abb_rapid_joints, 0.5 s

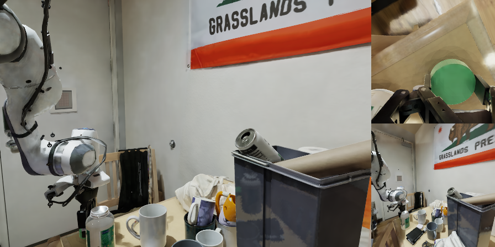R joints 18 24 18 -128 -14 148 75, 433 322 33, -2 -1 -100, 49 87 -2, 59. Camera 232 -450 480, 63 77 -11, 78 -63 0
MoveAbsJ [17.7,24.1,17.8,-127.7,-14.2,148.1,74.9], vmax, fine, tool0;
g_MoveTo 58.5;

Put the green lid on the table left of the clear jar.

MoveAbsJ [19.4,26.4,16.2,-127.5,-16.1,151.8,77.4], vmax, fine, tool0;
g_MoveTo 19.0;
